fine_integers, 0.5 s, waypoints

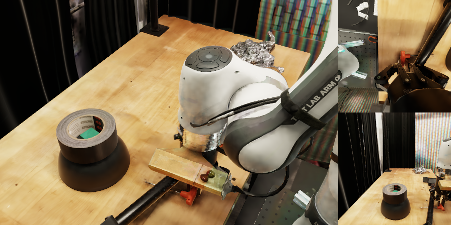R 280 94 17, 1 0 -100, 99 17 1, 15. Camera 77 490 639, 42 -61 -67, -83 -56 0
27965,9428,1698,20244,23926,77,1549

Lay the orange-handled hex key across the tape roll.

27428,11892,2038,11951,29083,122,9
